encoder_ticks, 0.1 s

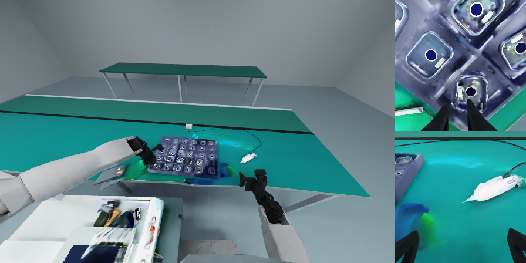R joints 31 -3 -3 126 -5 -27 1, 445 -237 85, 93 2 -37, 1 -100 -4, 89. L joints 62 68 -87 -98 39 52 34, 541 348 54, 10 -14 -98, -81 -59 0, 18. Torso joints -309. Base. Camera 158 59 707, 72 0 -70, 0 -100 0
2398,2019,2019,3479,1990,1743,2061,89,2753,2820,1059,937,2490,2643,2440,18,-309,0,0,2048

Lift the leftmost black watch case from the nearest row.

2398,2019,2019,3479,1990,1743,2061,89,2751,2820,1058,937,2490,2639,2437,19,-309,0,0,2048
